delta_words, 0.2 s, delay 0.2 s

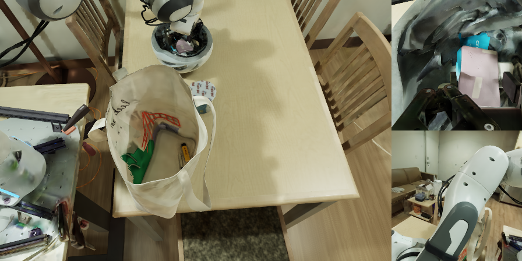R -60 765 781, -17 96 21, 86 4 51, 61. Camera 852, -1 88 47, 100 1 0

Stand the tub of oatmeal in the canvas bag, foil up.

R up 4 tipaway 0 open 11
